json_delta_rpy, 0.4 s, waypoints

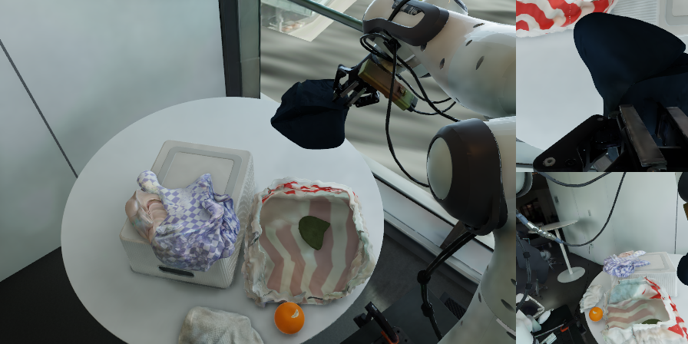R 622 -238 344, 37 37 -85, 61 59 52, 24. Camera 60 336 969, 56 -33 -76, -51 -86 0

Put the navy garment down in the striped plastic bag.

{"arm": {"position": {"x": -152.8, "y": 100.8, "z": 9.3}, "rotation": {"roll": -1.8, "pitch": 3.5, "yaw": 4.9}, "grip": 0.00}}
